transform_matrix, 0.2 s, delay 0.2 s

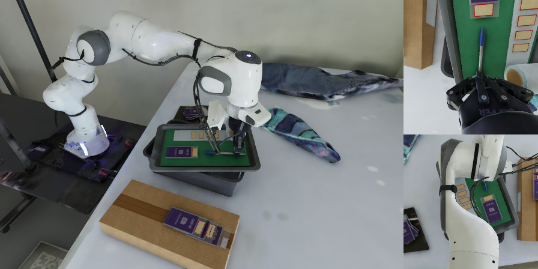R 729 -64 140, 0 1 -100, -25 97 1, 7. Camera 805 -671 714, -25 73 -64, 95 32 0
matrix: -0.969 -0.246 -0.003 0.729 -0.246 0.969 0.006 -0.064 0.001 0.006 -1.000 0.140; gripper: 0.007

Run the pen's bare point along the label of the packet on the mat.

matrix: -0.970 -0.244 -0.003 0.728 -0.244 0.970 0.005 -0.064 0.002 0.005 -1.000 0.136; gripper: 0.000
